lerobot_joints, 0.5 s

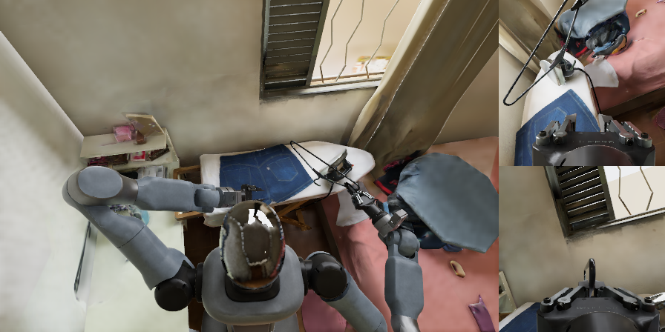R joints -114 51 85 112 69 -13 -44, 376 -428 506, 90 44 -8, 41 -88 -26, 7. L joints 99 58 -64 -134 -77 0 -7, 361 -77 481, 32 -72 -61, -87 3 -49, 34. Camera -152 16 1485, 55 -4 -83, -7 -100 0
{"right_j1.pos": -113.8, "right_j2.pos": 50.6, "right_j3.pos": 84.6, "right_j4.pos": 112.3, "right_j5.pos": 69.4, "right_j6.pos": -13.5, "right_j7.pos": -44.1, "right_grip.pos": 7, "left_j1.pos": 99.0, "left_j2.pos": 57.9, "left_j3.pos": -64.3, "left_j4.pos": -133.9, "left_j5.pos": -77.4, "left_j6.pos": -0.1, "left_j7.pos": -6.8, "left_grip.pos": 33}

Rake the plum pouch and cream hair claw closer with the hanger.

{"right_j1.pos": -116.9, "right_j2.pos": 70.6, "right_j3.pos": 113.3, "right_j4.pos": 110.3, "right_j5.pos": 43.9, "right_j6.pos": -12.2, "right_j7.pos": -45.8, "right_grip.pos": 0, "left_j1.pos": 99.0, "left_j2.pos": 57.9, "left_j3.pos": -64.3, "left_j4.pos": -133.9, "left_j5.pos": -77.4, "left_j6.pos": -0.1, "left_j7.pos": -6.8, "left_grip.pos": 34}
